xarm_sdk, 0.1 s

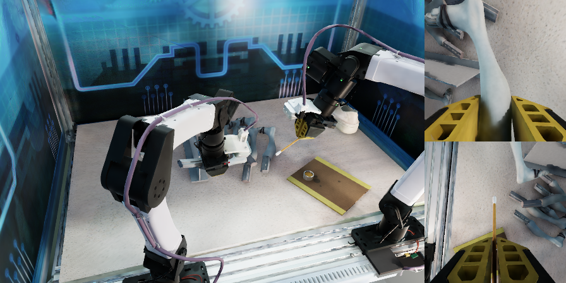R 214 -108 232, 8 42 -90, 98 12 15, 3. L 240 131 151, 33 -11 -94, -94 -5 -33, 31. Camera -428 303 751, 77 -20 -60, -24 -97 1
right.set_servo_cartesian([213.9, -108.2, 232.2, 170.8, -23.7, 101.0])
right.set_gripper_position(25)
left.set_servo_cartesian([240.0, 130.9, 151.4, -160.7, -7.1, -89.3])
left.set_gripper_position(267)

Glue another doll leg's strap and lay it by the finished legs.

right.set_servo_cartesian([224.8, -144.9, 209.8, 174.6, -21.5, 75.2])
right.set_gripper_position(0)
left.set_servo_cartesian([293.1, 94.2, 151.0, -161.4, -21.5, -70.3])
left.set_gripper_position(0)
